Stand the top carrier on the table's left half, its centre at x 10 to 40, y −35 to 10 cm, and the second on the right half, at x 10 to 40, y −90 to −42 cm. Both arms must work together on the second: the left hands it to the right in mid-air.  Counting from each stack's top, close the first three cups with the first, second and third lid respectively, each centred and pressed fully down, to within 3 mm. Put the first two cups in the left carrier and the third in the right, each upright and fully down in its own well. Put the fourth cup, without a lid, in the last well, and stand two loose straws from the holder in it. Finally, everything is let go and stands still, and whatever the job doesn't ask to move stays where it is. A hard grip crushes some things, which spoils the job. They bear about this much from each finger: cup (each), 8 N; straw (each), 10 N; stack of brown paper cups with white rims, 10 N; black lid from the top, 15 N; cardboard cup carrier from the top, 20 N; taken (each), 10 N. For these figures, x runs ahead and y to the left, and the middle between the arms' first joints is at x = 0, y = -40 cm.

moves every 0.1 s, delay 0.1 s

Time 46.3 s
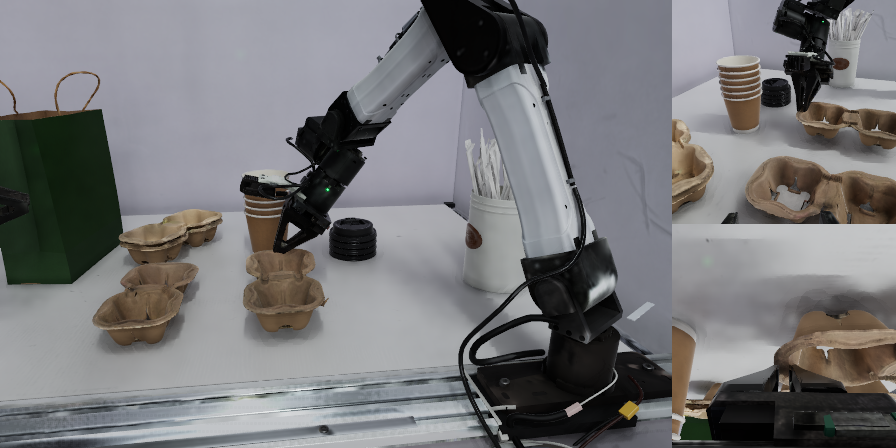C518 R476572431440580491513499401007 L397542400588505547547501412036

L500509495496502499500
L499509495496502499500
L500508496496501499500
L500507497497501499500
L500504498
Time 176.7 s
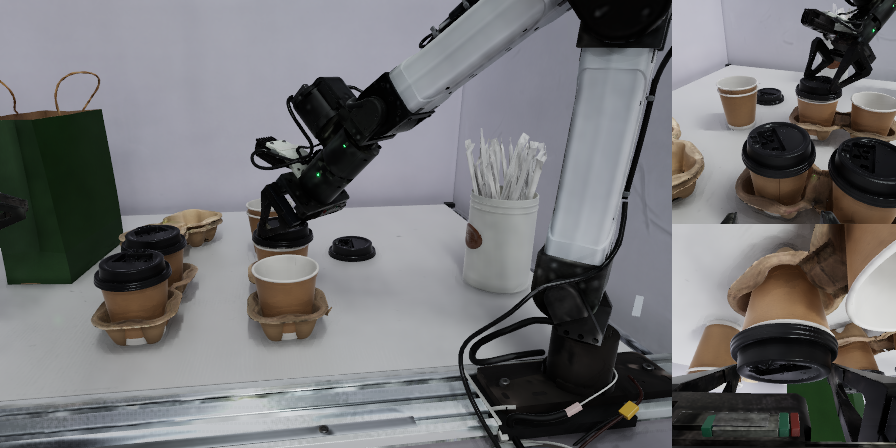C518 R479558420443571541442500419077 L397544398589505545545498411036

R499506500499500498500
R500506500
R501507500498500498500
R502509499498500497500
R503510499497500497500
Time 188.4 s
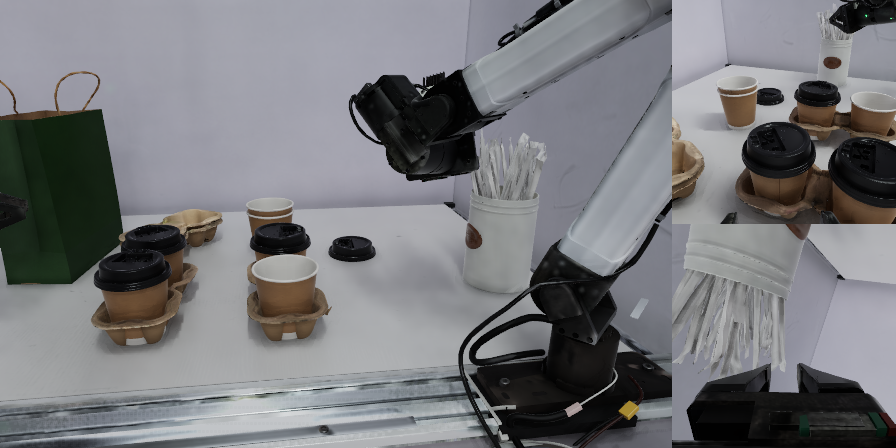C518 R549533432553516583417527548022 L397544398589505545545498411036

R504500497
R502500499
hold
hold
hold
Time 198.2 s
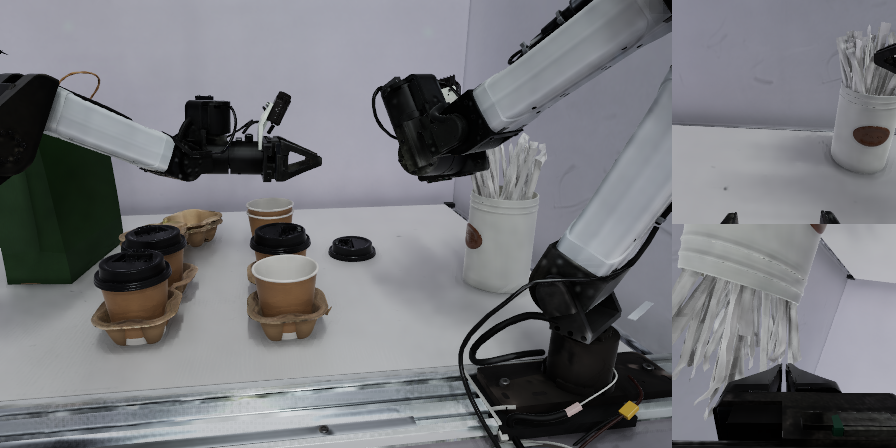C518 R554533437555515582418528550003 L491537457598506521521499402036

hold
hold
hold
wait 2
R498499502499501500500
R496499504498501499500
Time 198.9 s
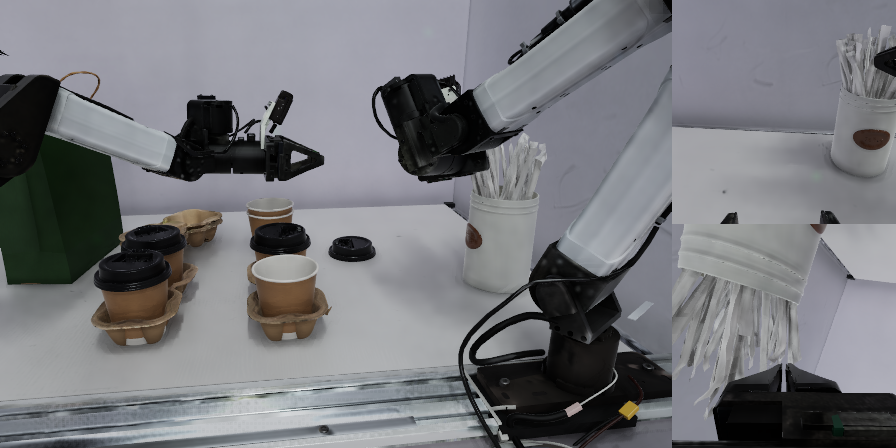C518 R554533437555515582418528550003 L492537457598505521521498402036

R494498505497502499500
R495498505497502499524
R496499504497503499524
R498500501497503499516
R500501499498503499500
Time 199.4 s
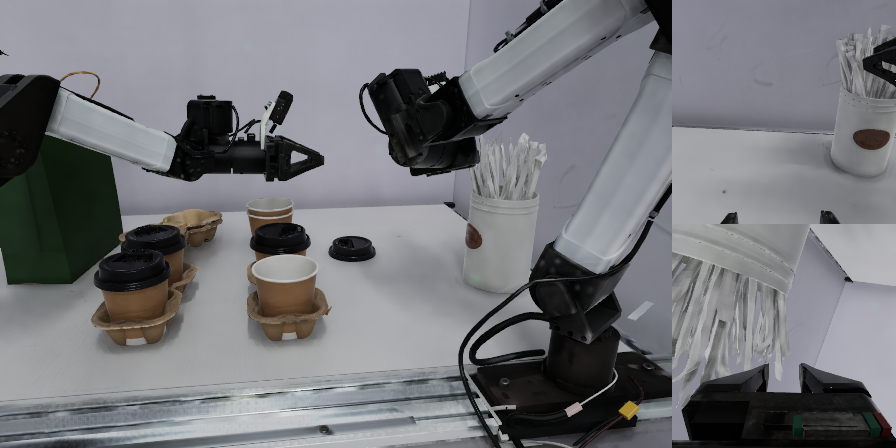C518 R551532439556517581419530550026 L492537457598505521521498402036

R502501497
R502500496
R501499497
R501499498
R500498498
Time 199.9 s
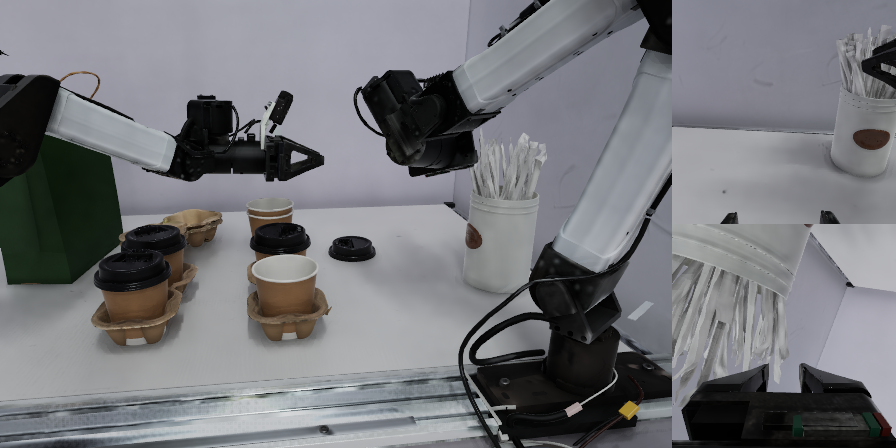C518 R551533439558519579420532551026 L492537457598505521521498402036

hold
hold
hold
hold
hold
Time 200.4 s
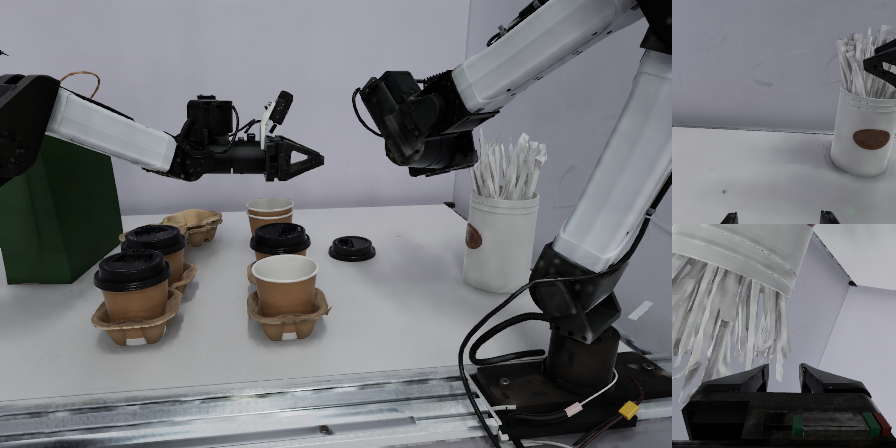C518 R551533439559518579421532552026 L492537457598505521521498402036

R502501506
R504503510
R504503510
R505505511
R505507510
R505509509498497500500
R505511509497497500500
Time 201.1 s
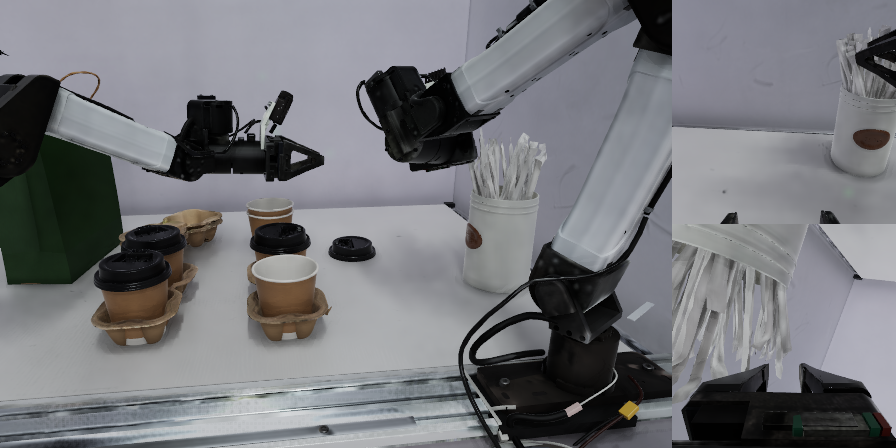C518 R553531442560516578422530554026 L492537457598505521521498402036

R505511509497496500500
R504510508497496500500
R503511507497496500500
R502511506497496500500
R501510505497496500500
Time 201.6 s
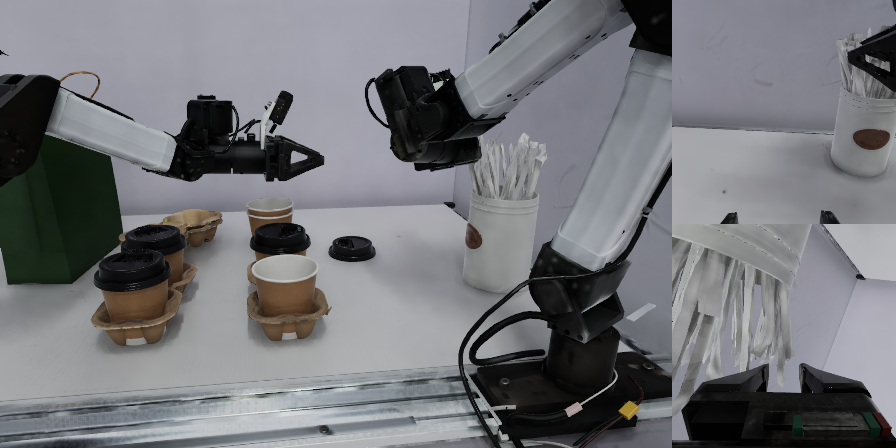C518 R555531444560516578422530554026 L492537457598505521521498402036

R501511504497496500500
R500511503497496500500
R500511502497496500500
R500511502497497500500
R501511502497497500500
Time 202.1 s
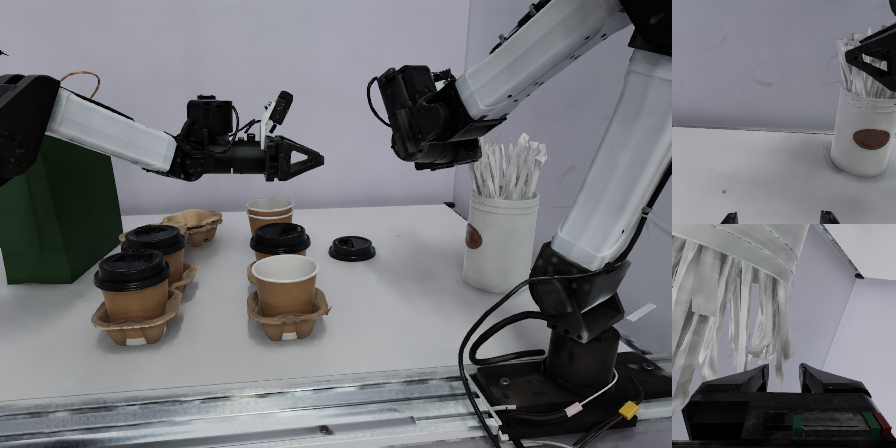C518 R555531444560516579421530554026 L492537457598505521521498402036

R501509502497497500500
R500505501
R499506500498498499500
R500506499
R500505499
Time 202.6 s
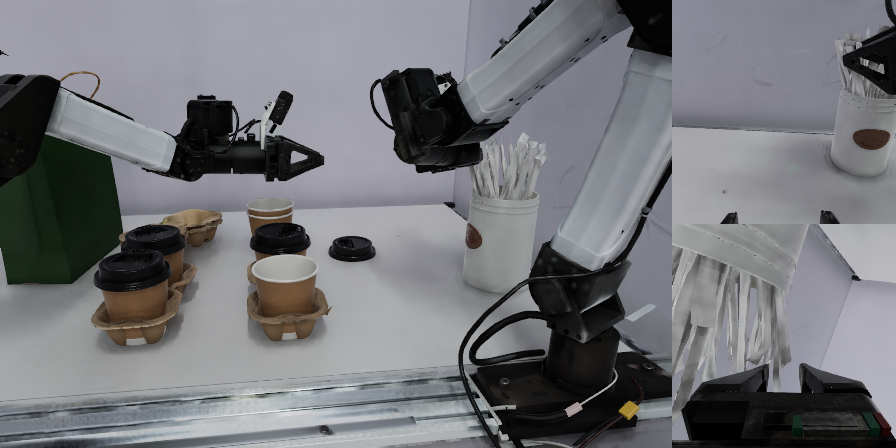C518 R555533445558517579420530553026 L492537457598505521521498402036

R500505499
R501505499
R501504499
R501504499
hold
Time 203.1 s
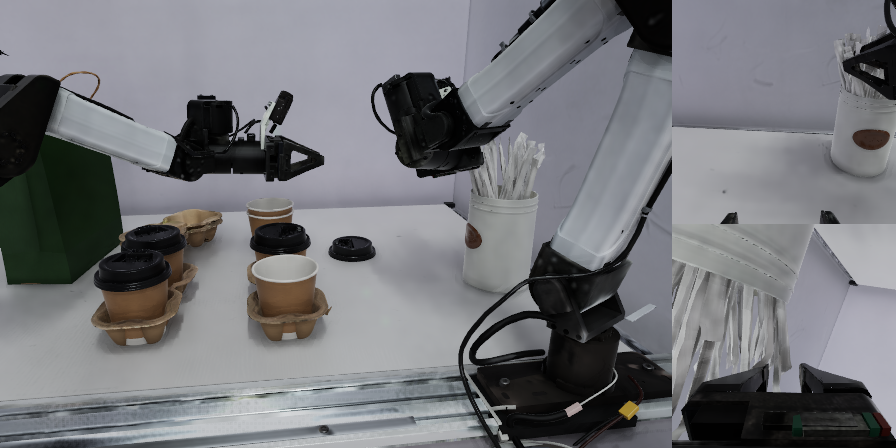C518 R555535445558518580420533550026 L492537457598505521521498402036

R499493501502501502500
R499493502503501502500
R499493502503501502500
R498491502504501502500
R498491502504501502500
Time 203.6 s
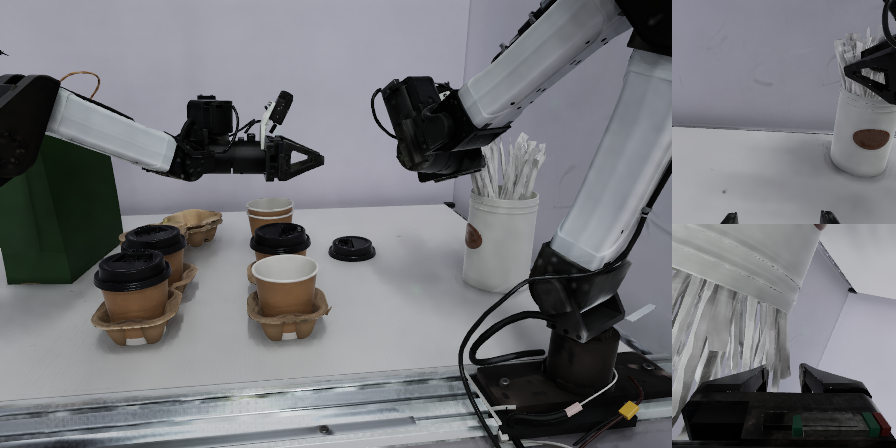C518 R556536444558519579420535549026 L492537457598505521521498402036

R499493503504501502500
R502495503503501502500
R503498503503501502500
R503501503
R502501503
